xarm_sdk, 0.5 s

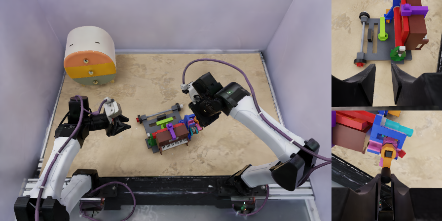R 211 -136 205, 27 21 -94, 62 -79 0, 16. L 217 158 190, 32 -88 -35, -94 -35 1, 26. Camera -162 13 966, 49 -1 -87, -1 -100 0
right.set_servo_cartesian([211.2, -135.8, 205.5, 180.0, -20.2, 38.0])
right.set_gripper_position(149)
left.set_servo_cartesian([216.9, 157.6, 189.6, 178.6, -69.5, -68.4])
left.set_gripper_position(250)

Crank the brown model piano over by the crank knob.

right.set_servo_cartesian([208.1, -120.7, 206.8, 180.3, -19.2, 38.0])
right.set_gripper_position(0)
left.set_servo_cartesian([216.7, 157.3, 189.8, 178.6, -69.6, -68.5])
left.set_gripper_position(260)
